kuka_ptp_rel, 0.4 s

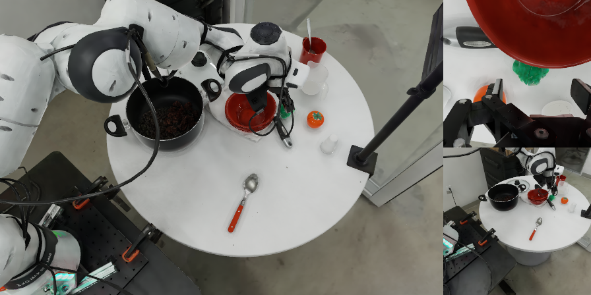R joints 12 65 -26 -79 31 154 7, 772 -133 89, 26 -15 -95, 49 87 0, 78. Camera 189 -379 956, 34 30 -89, 65 -76 0

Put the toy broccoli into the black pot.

PTP_REL {A1 -2.01, A2 7.74, A3 -0.99, A4 10.32, A5 -0.94, A6 -3.18, A7 6.91}
GRIP(78.0)
